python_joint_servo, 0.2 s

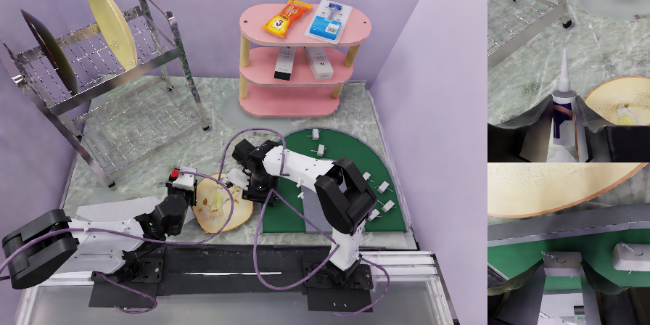R joints 45 106 73 -58 0 -37, 226 -109 42, -2 -2 -100, 99 -15 -2, 38. L joints -57 66 10 41 -49 -4, 253 147 112, 98 -12 -17, -14 -98 -11, 26. Camera -175 -9 962, 50 -1 -87, 2 -100 3
right.servo_j([0.778, 1.857, 1.270, -1.008, 0.002, -0.643])
right.gripper.move(0.038)
left.servo_j([-0.996, 1.145, 0.180, 0.708, -0.859, -0.078])
left.gripper.move(0.026)

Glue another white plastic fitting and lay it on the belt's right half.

right.servo_j([0.776, 1.831, 1.326, -1.090, 0.001, -0.654])
right.gripper.move(0.000)
left.gripper.move(0.000)
